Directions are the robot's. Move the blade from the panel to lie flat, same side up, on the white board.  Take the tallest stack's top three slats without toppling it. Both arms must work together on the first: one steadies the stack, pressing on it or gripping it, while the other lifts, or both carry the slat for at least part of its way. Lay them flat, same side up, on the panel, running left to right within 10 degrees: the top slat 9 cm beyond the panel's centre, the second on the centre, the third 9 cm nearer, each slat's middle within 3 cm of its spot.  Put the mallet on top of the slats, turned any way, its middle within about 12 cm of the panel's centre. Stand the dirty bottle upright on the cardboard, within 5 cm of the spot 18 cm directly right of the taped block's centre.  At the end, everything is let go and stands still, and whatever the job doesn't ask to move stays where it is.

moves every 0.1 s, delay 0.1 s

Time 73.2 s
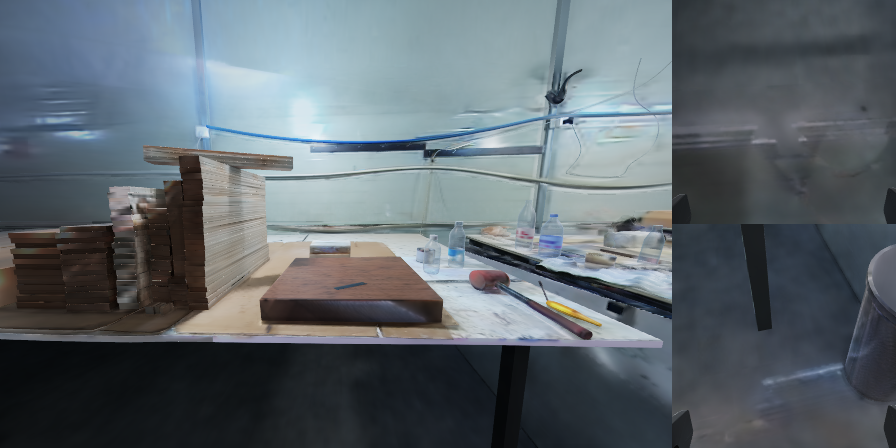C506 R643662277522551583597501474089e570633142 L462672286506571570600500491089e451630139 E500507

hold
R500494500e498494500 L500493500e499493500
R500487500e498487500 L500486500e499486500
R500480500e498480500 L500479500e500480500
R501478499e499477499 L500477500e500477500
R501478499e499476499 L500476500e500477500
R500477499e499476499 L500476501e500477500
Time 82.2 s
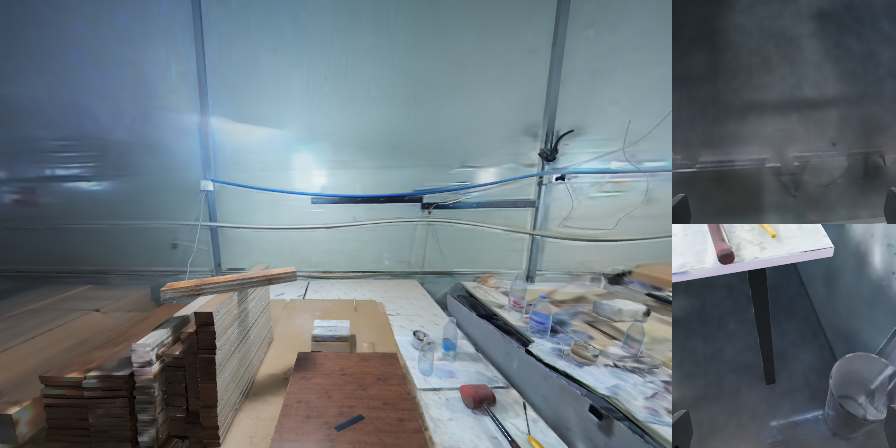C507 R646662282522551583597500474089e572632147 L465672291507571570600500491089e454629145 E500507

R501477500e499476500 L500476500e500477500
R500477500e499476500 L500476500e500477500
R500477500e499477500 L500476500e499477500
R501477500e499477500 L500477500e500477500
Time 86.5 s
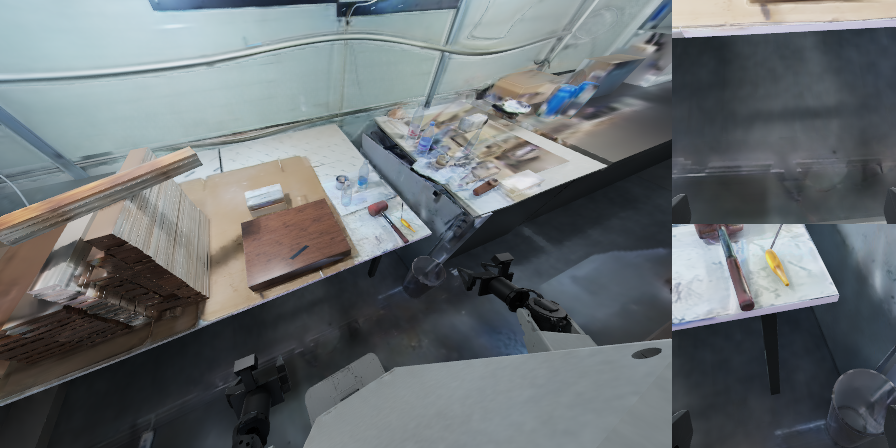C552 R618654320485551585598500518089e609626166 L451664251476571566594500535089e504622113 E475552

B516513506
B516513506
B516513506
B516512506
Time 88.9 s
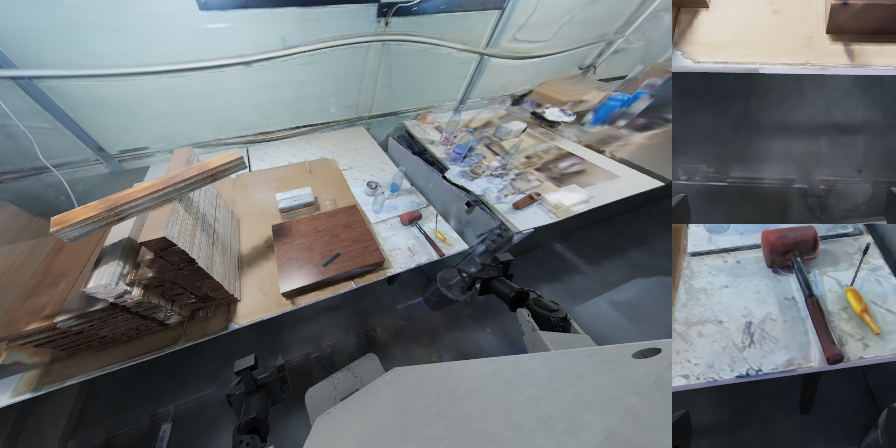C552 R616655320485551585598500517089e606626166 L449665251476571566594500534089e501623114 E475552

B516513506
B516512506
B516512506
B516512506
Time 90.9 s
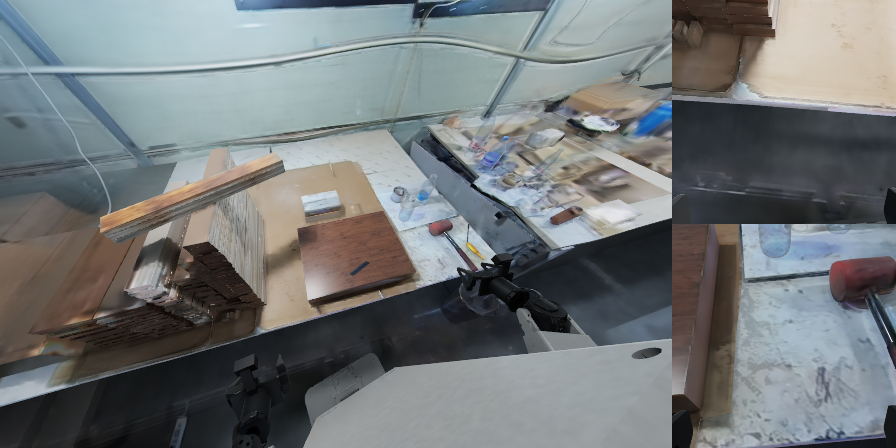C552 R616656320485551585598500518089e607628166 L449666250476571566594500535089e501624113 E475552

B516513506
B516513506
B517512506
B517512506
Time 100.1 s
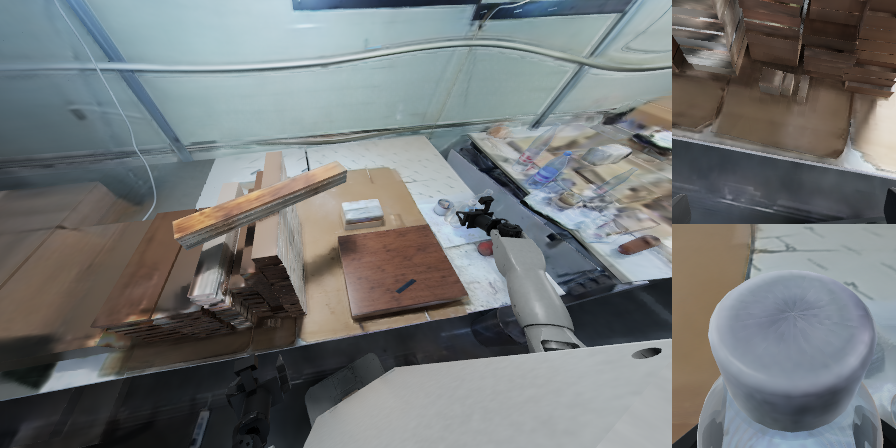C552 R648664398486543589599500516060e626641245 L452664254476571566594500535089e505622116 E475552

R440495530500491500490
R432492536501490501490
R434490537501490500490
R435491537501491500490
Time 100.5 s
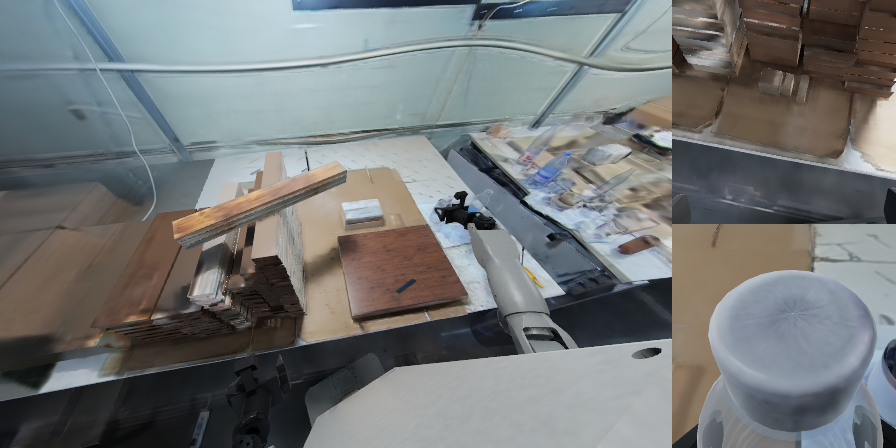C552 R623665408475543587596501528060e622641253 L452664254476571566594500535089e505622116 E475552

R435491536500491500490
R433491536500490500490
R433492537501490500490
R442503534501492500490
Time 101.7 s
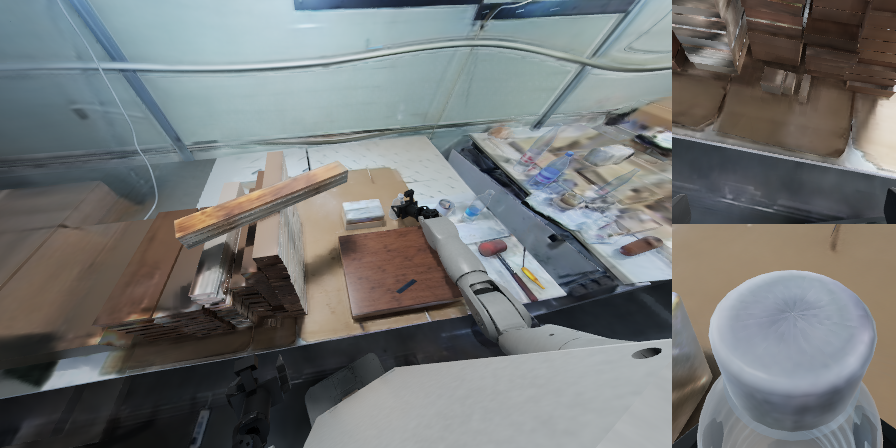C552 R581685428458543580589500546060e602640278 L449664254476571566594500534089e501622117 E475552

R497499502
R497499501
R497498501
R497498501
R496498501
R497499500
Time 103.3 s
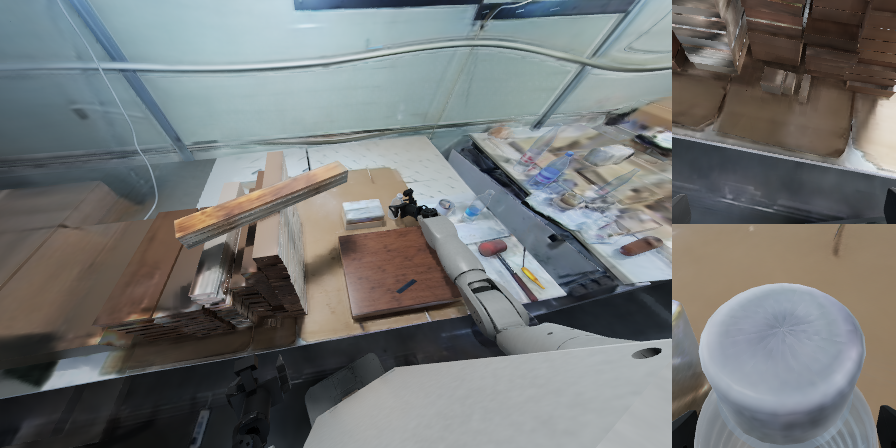C552 R580684429458543580588500547082e602640279 L449664254476571566594500534089e501622117 E475552

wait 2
R505492491
R509486483
R515477471
R514489474
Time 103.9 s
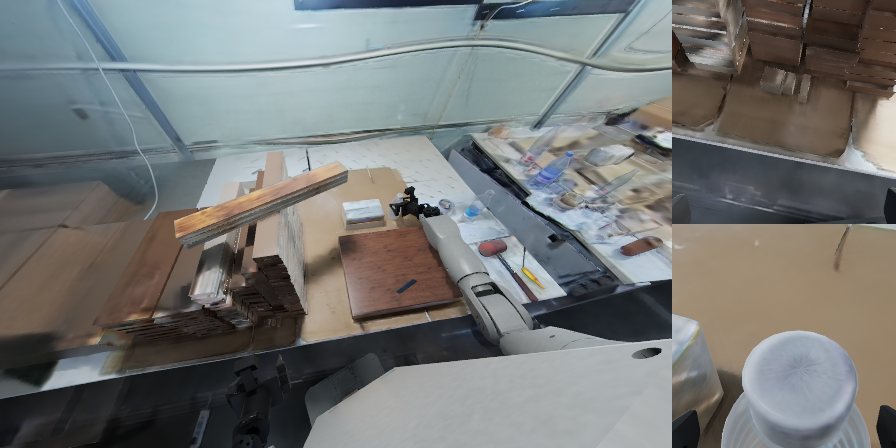C552 R580679428457541580588500547082e603641276 L449664254476571566594500534089e501622117 E475552

R516485467498499499500
R511482457494493497500
R503470447493486495500
R501482441489480490500
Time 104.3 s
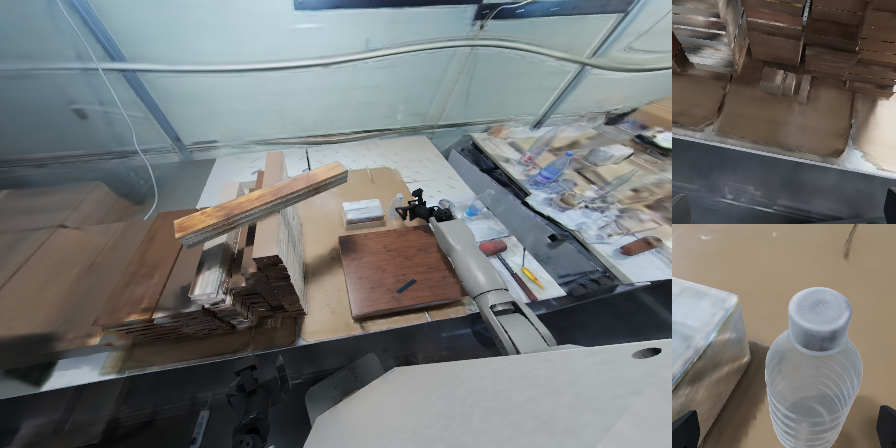C552 R583673415454544577586502551082e611642264 L449664254476571566594500534089e501622117 E475552

R502492462493487492500
R496492463492485491500
R494495474494489494500
R489491463493483491500
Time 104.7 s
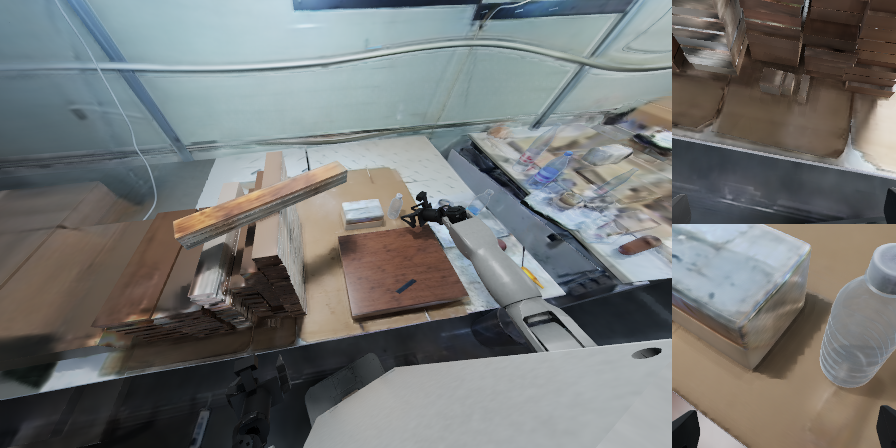C552 R581668396443559557572501570082e628636257 L449664255476571566594500534089e501622117 E475552

R499495473495488491500
R491493454491480487500
R489492443491474482500
R485492428489466478500e557440513
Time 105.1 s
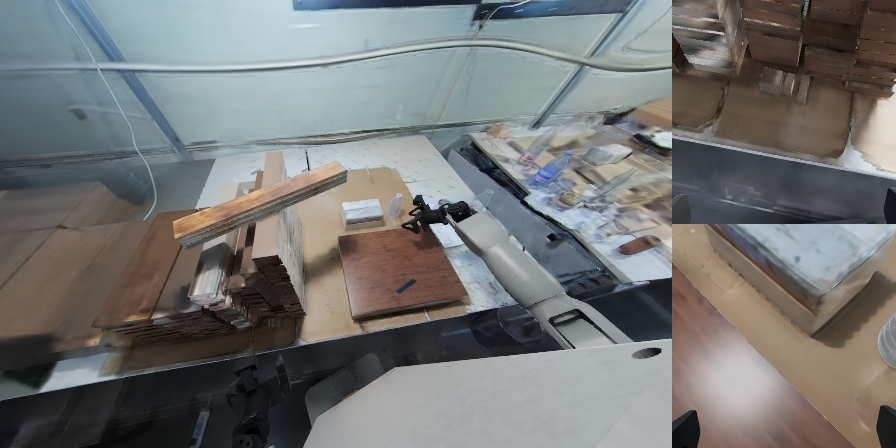C552 R577665382440570539555501583082e640627257 L449664254476571566594500534089e501622117 E475552

R491494425492464474500e556431519
R492496420492460472500e552425526
R493501413494457469500e548420530
R495504408496454466500e542417536
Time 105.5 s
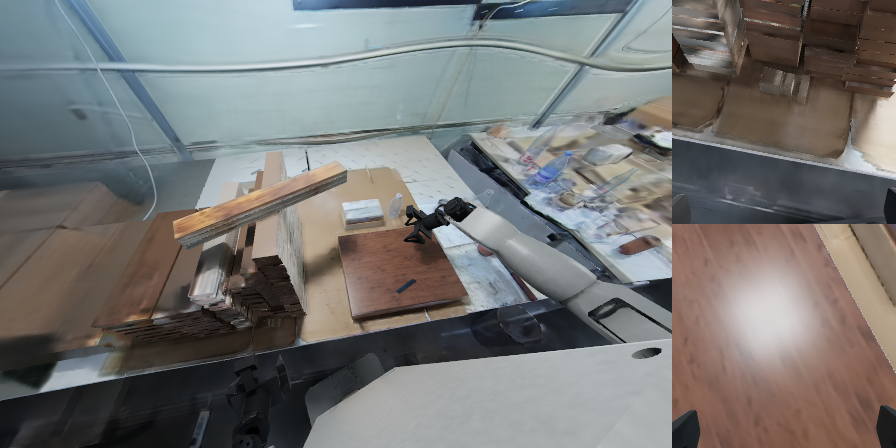C552 R573664364448584515525499597082e654612261 L449664254476571566594500534089e501622117 E475552

R498507405500451464461e536417538
R501509402503448462461e528421540
R503510403506448463474e520431537
R505509407508449464494e513445531
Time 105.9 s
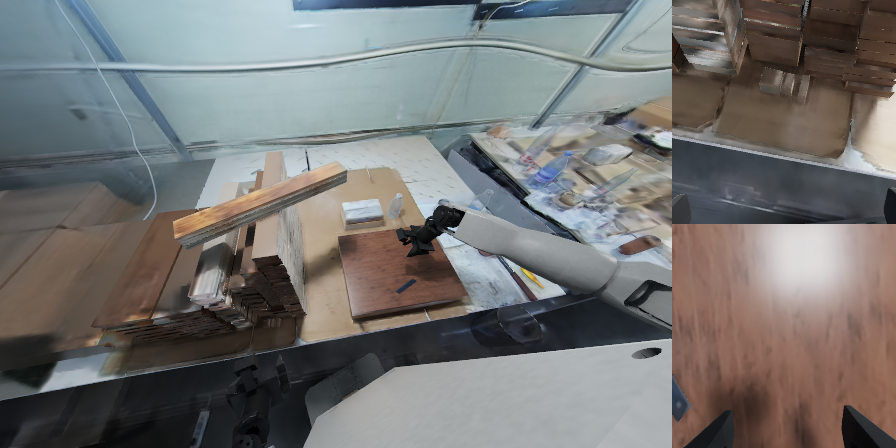C552 R570668342472596498487498599045e662596268 L449664254476571566594500534089e501622117 E475552

R505507431508460474500e506466521
R503505459508474484500e502484511
R499500488504490495500
R498497506
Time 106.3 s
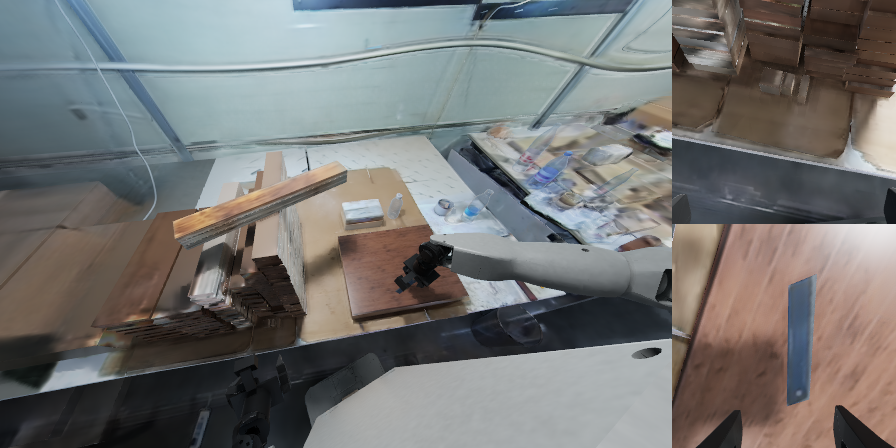C552 R572673317502600497446503584042e664586274 L449664255476571566594500534089e501622117 E475552

R499496505
R500499502
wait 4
R500509500
R499520500501501500500
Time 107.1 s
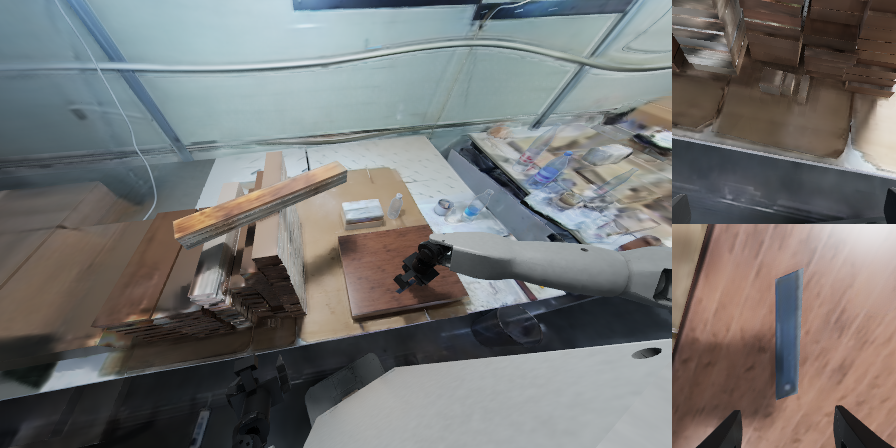C552 R572673319502600500446501584042e664587274 L449664255476571566594500534089e501622117 E475552

R498533500
R496540498
R496532499
R496522500
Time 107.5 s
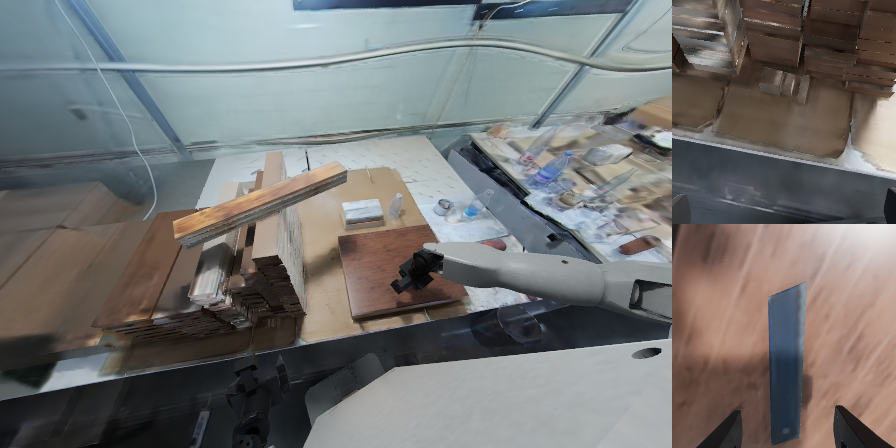C552 R572684319503600501446500584042e661595272 L449664255476571566594500534089e501622117 E475552

R498511500
R500506503
R500504501
R499504502
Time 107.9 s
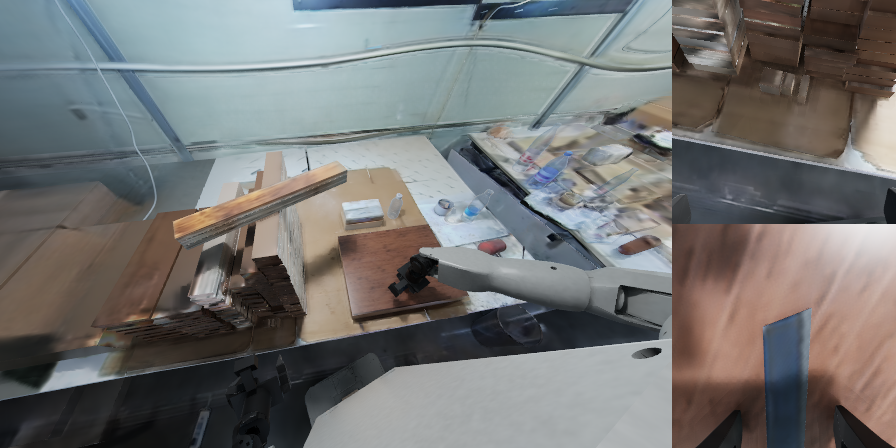C552 R571691319502600501447501585042e659600270 L449664255476571566594500534089e501622117 E475552

R499504502
R499503501
R500503501
R500503501
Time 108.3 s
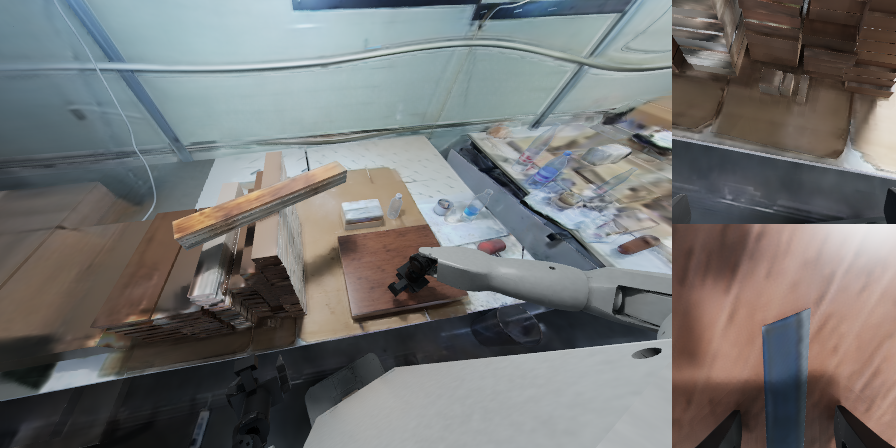C552 R573691319503600500446501584043e661600271 L452664254476571566594500535089e505622116 E475552

R500503502
R500503502
R500503502
R500503501
R500503501
R500503501
R500503502
R500503502
R500503502
R500503501
R500503501
R500503502501501500460
R500503502501501500460
R500503501501501500470
R500500500501500500484
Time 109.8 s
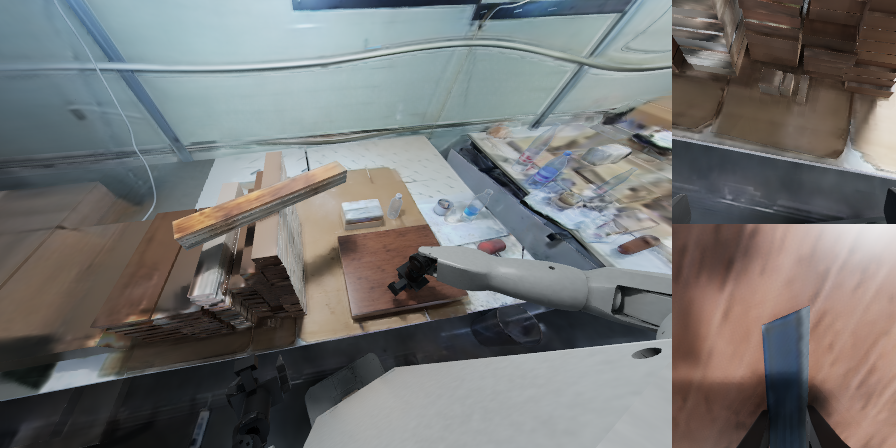C552 R573691320503600500446501584017e661600271 L452664254476571566594500535089e505622116 E475552

R500499500501500500484
R501499500501500500484
R501496499
R502493499
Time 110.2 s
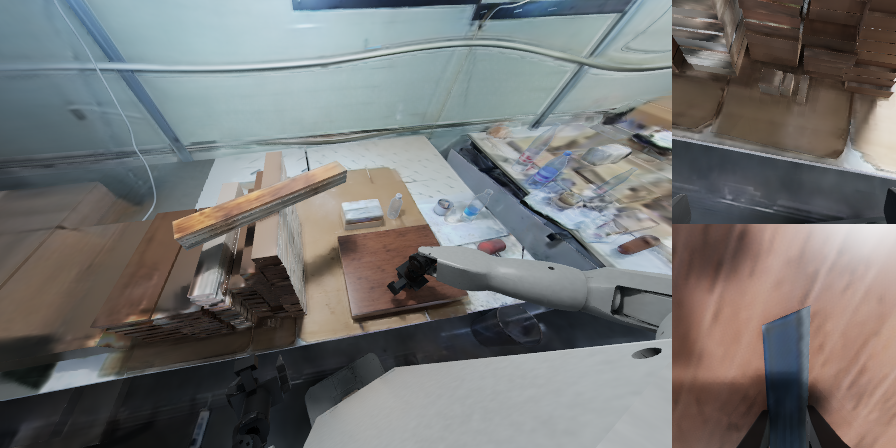C552 R572691320502600502446500584017e661600271 L452664254476571566594500535089e505622116 E475552

R502490498
R502489497
R501484498
R501481498
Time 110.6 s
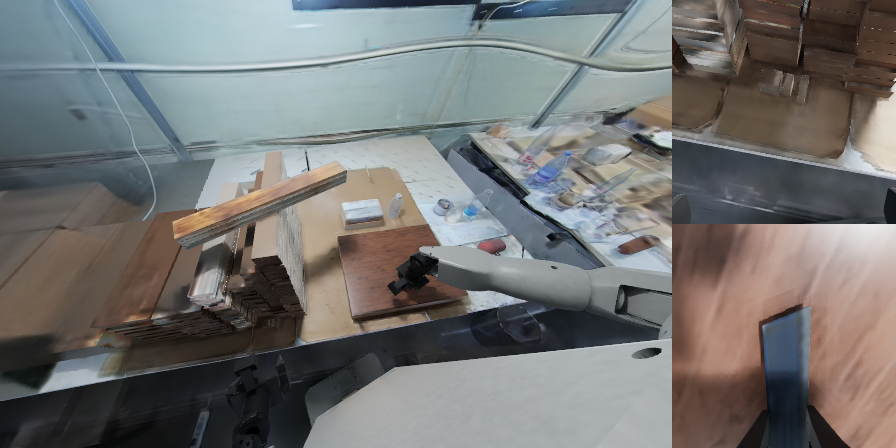C552 R572689321502600503446499584017e662599271 L452664254476571566594500535089e505622116 E475552

R502477497
R503475498
R503483497
R502492497
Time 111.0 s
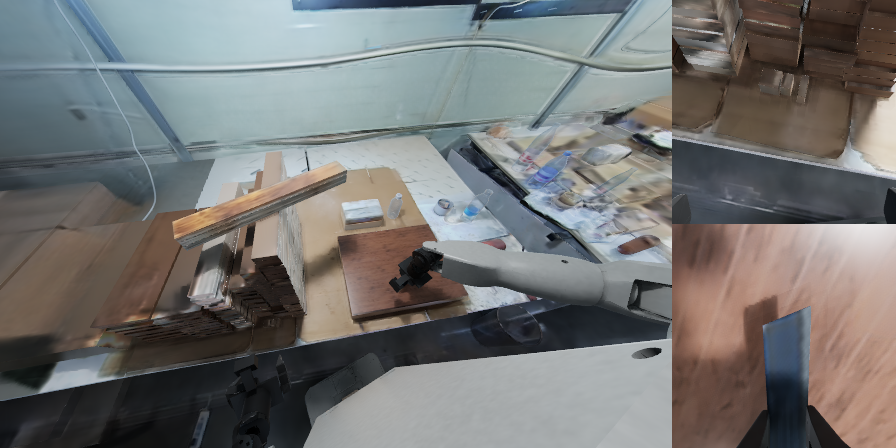C552 R572683321502600503446498584017e663595273 L452664254476571566594500535089e505622116 E475552

R501497496
R501498496
R501498496
R501497496
R501497497
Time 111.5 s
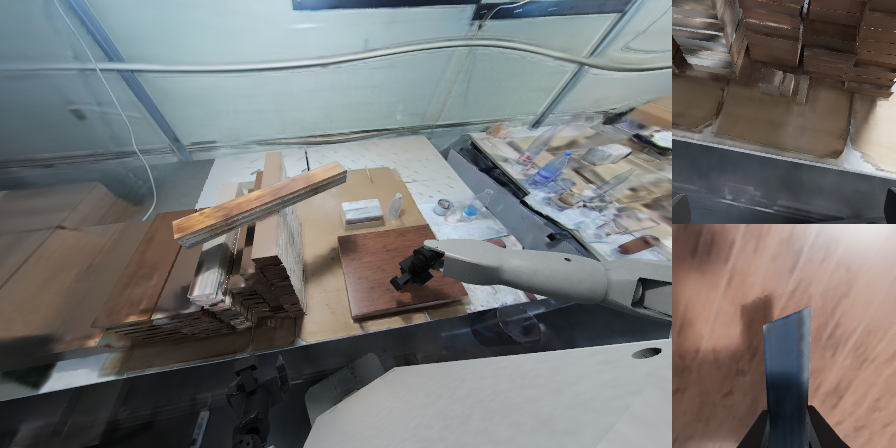C552 R572681321502600503446499584017e664594273 L452664254476571566594500535089e505622116 E475552

R500498498
hold
hold
R500498501
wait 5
R509498507500502500490
R518498515500504500490
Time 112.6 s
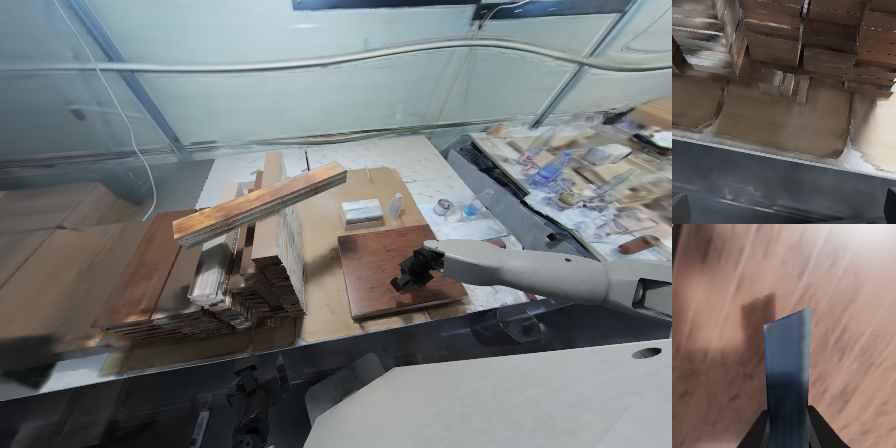C552 R572681320502600502446500584017e664593273 L452664254476571566594500535089e505622116 E475552

R536499529500508499490
R549500538500510499490
R558500543500511499490
R561501543499511498490
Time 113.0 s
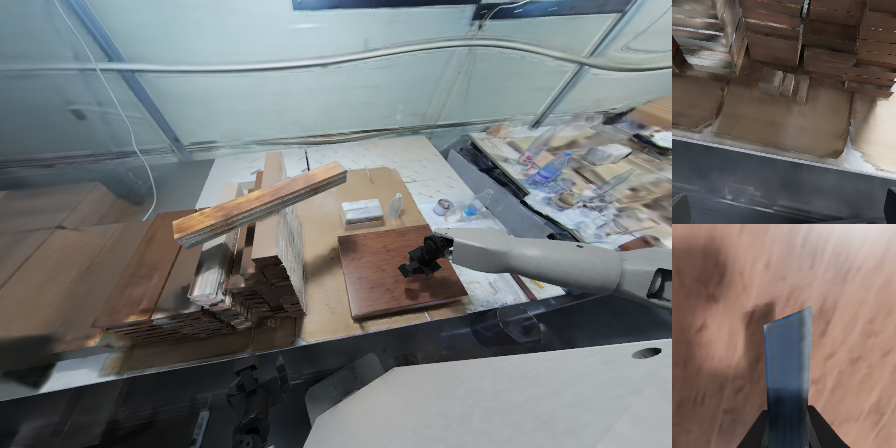C552 R584679332500600502456499590017e667585275 L452664254476571566594500535089e505622116 E475552

R561502542499511498490
R559501543499512499490
R558502543499513499490
R559502545500513499490
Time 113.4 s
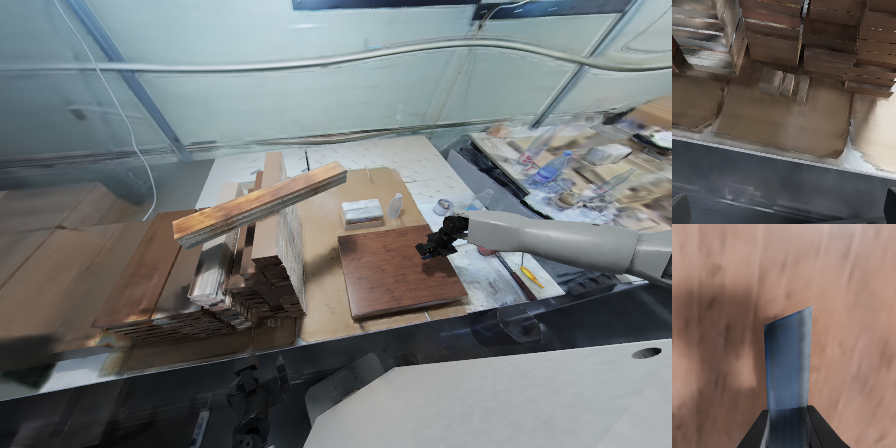C552 R607679350501600501471500596017e670576277 L452664254476571566594500535089e505622116 E475552

R557502546500513500490
R554501547500514501490
R548500547501514502490
R529500532502509501490
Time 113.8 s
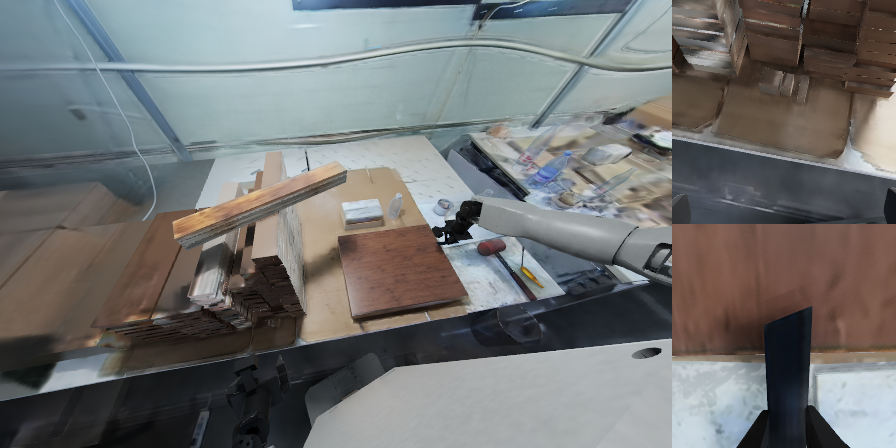C552 R629680367502600499489501599017e668579278 L452664254476571566594500535089e505622116 E475552

R526501527501507501490
R519501521500506501490
R526506525501507501490
R520506523501506501490
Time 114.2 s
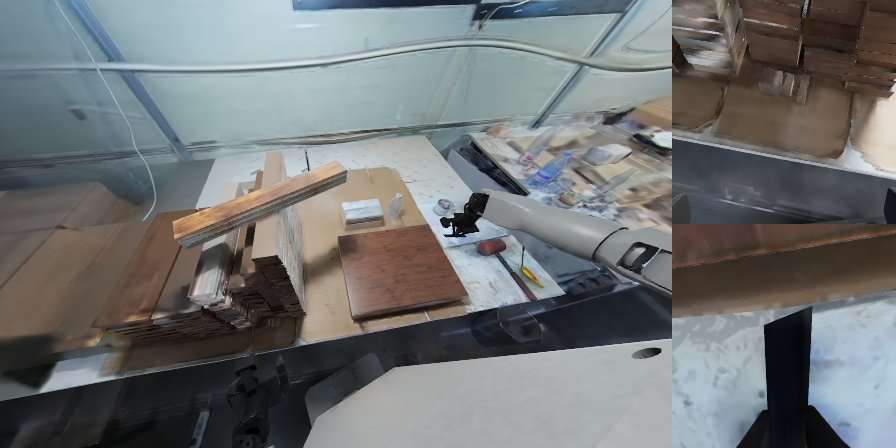C552 R641682376502600499500501600017e664586280 L452664254476571566594500535089e505622116 E475552

R523508525501506501490
R521509523501506501490
R519520522501504501490
R515528519501502501490
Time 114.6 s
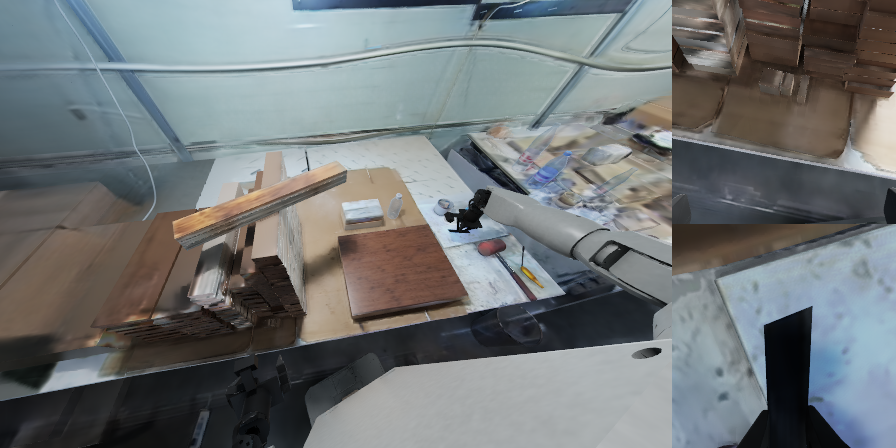C552 R651685385502600500507500600017e658594283 L452664254476571566594500535089e505622116 E475552

R506525513
R501526509
R504527511
R507522510
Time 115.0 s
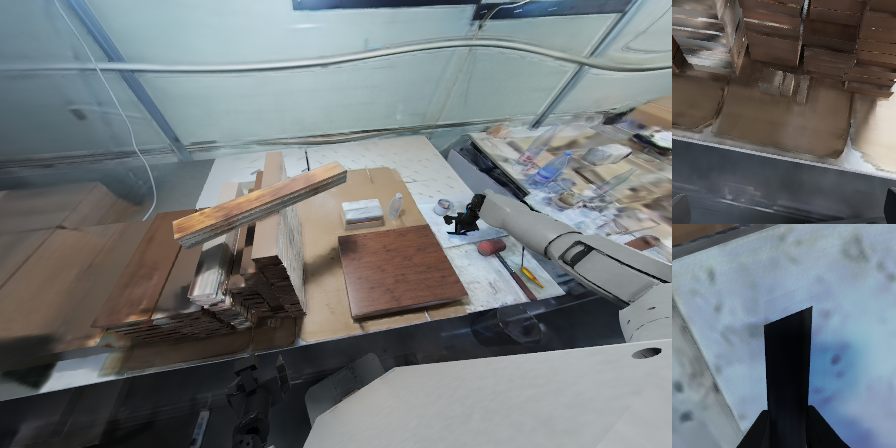C552 R655696388501600499508500600017e651602288 L452664254476571566594500535089e505622116 E475552

R498516506
R495509504
R499507502
R499503501
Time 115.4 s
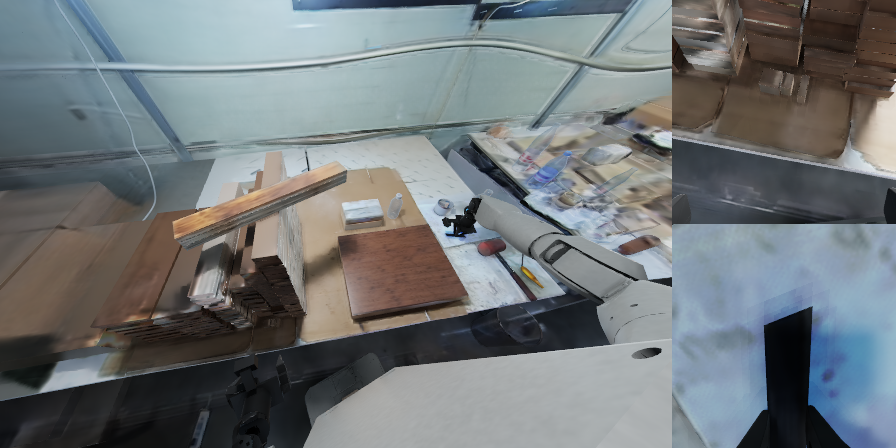C552 R656702390500600500509500600017e645606291 L452664254476571566594500535089e505622116 E475552

R498501501
hold
hold
hold
hold
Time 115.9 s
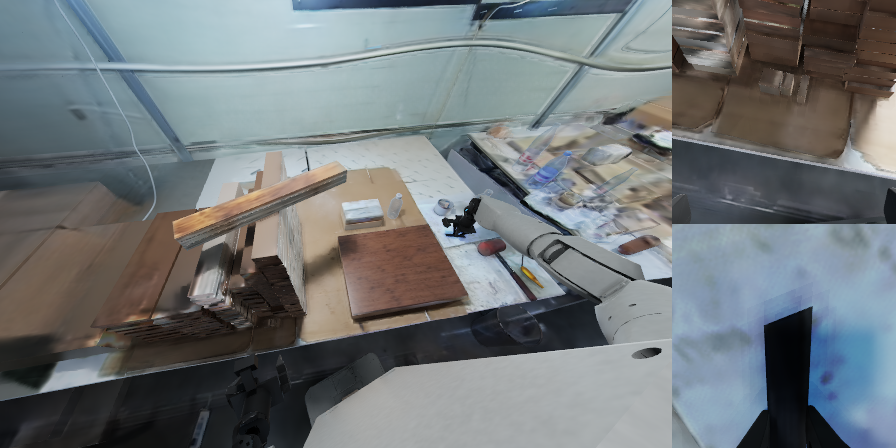C552 R656703390500600500509500600017e644606291 L452664254476571566594500535089e505622116 E475552

hold
hold
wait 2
R500498500499500500518
R501499500499500500518
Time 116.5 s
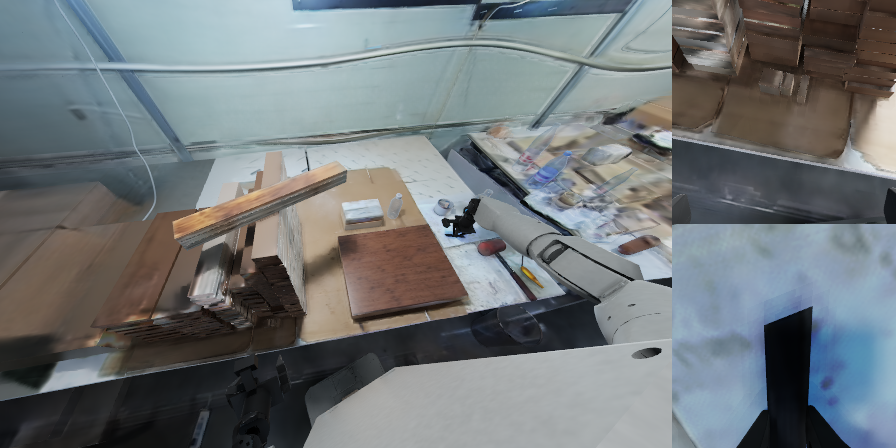C552 R656703390501600500509500600017e644606291 L452664254476571566594500535089e505622116 E475552

R500498501500500500516
hold
hold
hold
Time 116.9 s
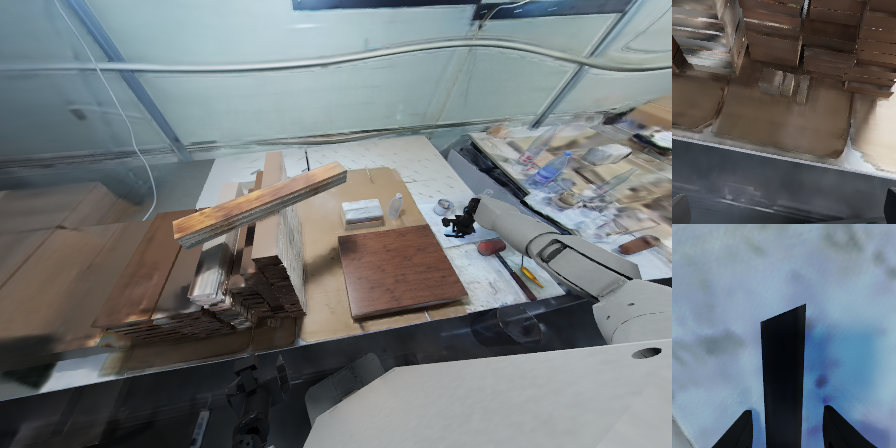C552 R656703391500600500509500600032e644606291 L452664254476571566594500535089e505622116 E475552

hold
R500486500
R500473500
R495452498500500501500
R495437497501500502500
R471446491501497506540
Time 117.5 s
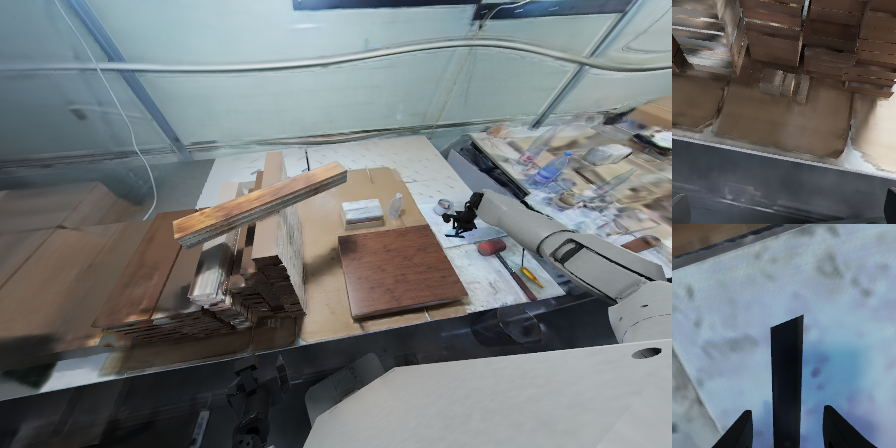C552 R651692390498600500510500600032e648602288 L449664254476571566594500534089e501622117 E475552

R452464485501496508540
R433483478499494512540
R427495474498493513525
R428491478498494513514
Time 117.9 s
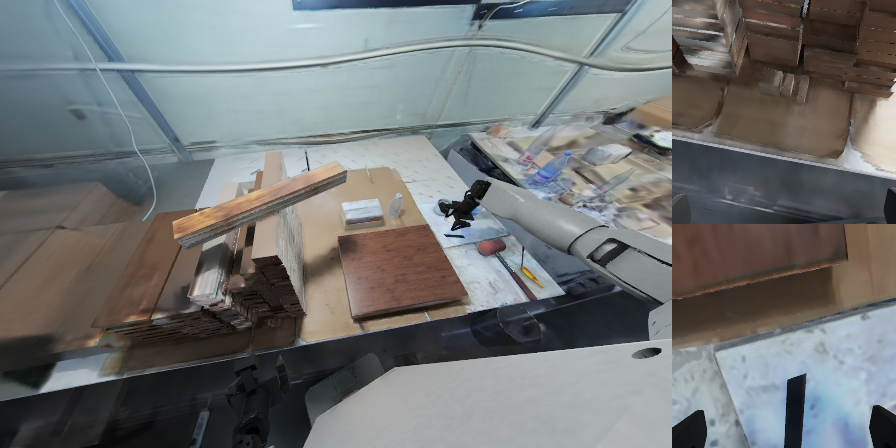C552 R632676387484599502503499600080e658594284 L452664254476571566594500535089e505622116 E475552

R427484484499494514505
R428477487499493515500
R429474490500493515500
R429470493499493515500
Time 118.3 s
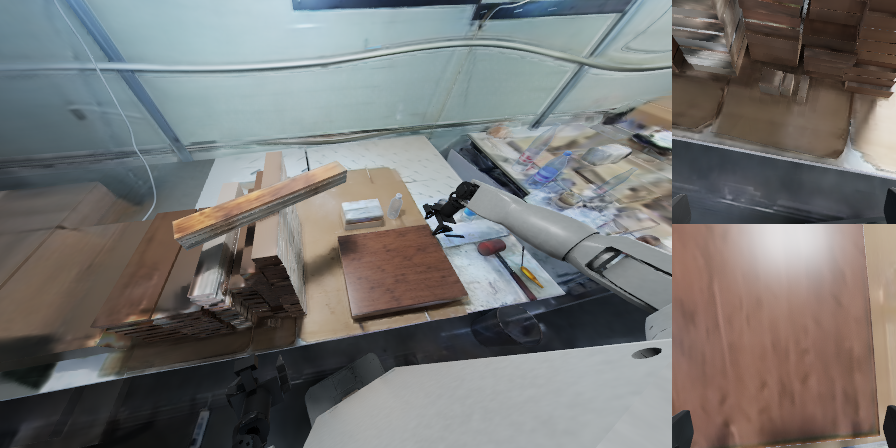C552 R605671380466594497494501600088e657597282 L452664254476571566594500535089e505622116 E475552

R428466495499492516500
R430460497499492515500
R432457496499492514500
R436452495498493512500
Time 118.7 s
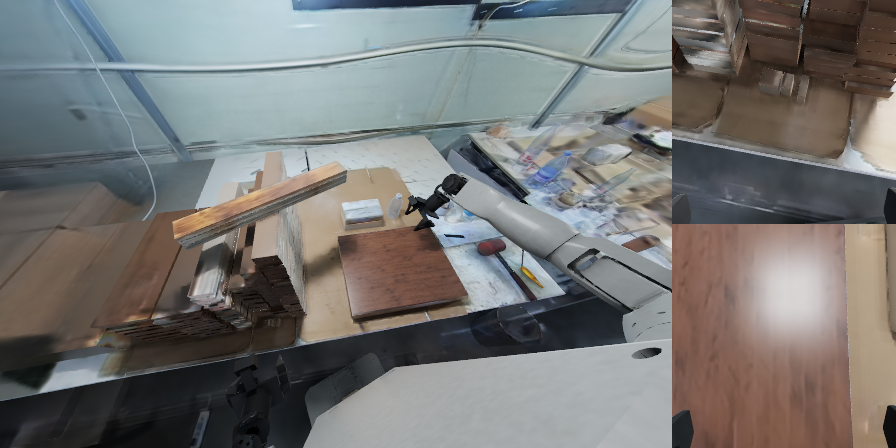C552 R578658377449586491483501599088e652603285 L452664254476571566594500535089e505622116 E475552

R439447496499493511500
R444441497499493508500
R448437497500494506500
R453432497501495504500e488484528
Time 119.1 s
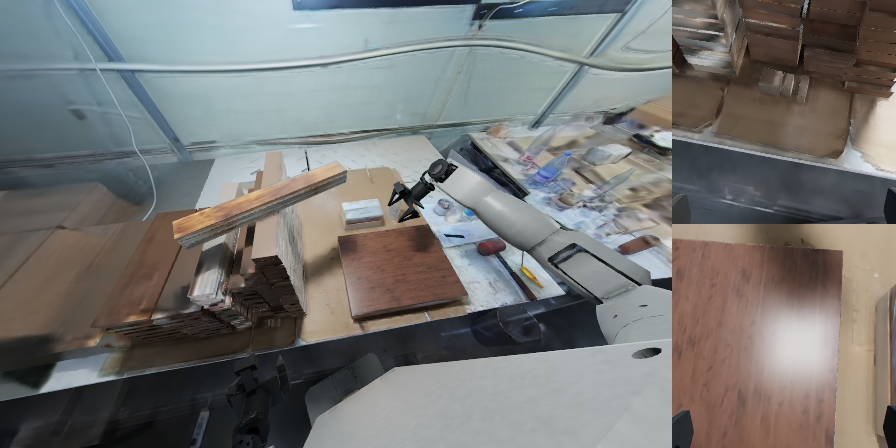C552 R559643375441579483475502597088e645606290 L452664254476571566594500535089e505622116 E475552

R457429496501495503500e490478530
R463426497501495501500
R463419498501495501500
R459415497502495501500e481469538
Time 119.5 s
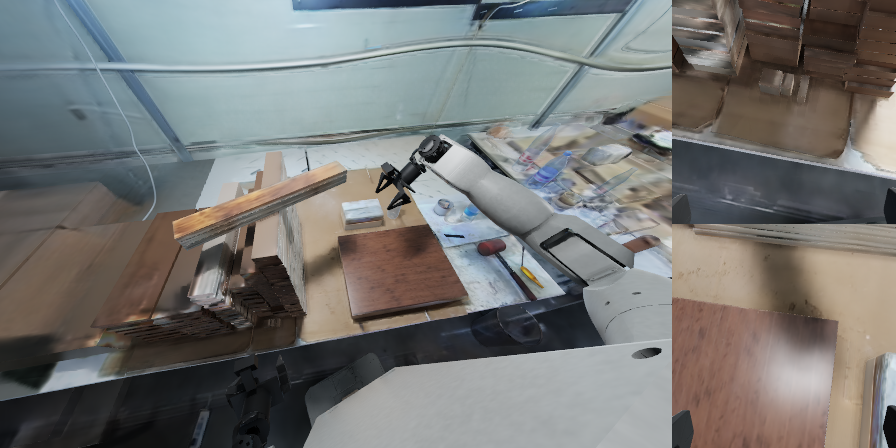C552 R542618372440577478468502595088e639601301 L452664254476571566594500535089e505622116 E475552

R455413495502495501500e478464541
R451410491501494501500e473460544
R447399491501494501500e466455549
R434397485501493501500e455454553
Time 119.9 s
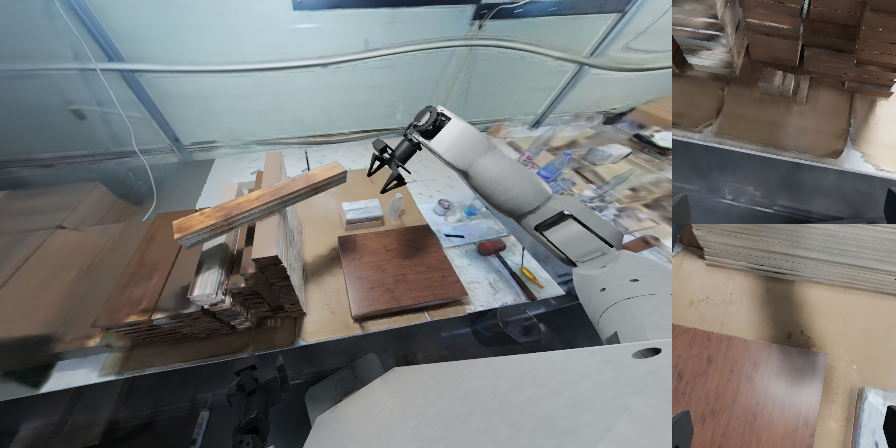C552 R532600371441577476465502593088e634595310 L452664254476571566594500535089e505622116 E475552

R421394479501492501500e444452556
R405405470501491501500e433455557
R390414462501490501500e423456556
R378428455501489501500e414460554
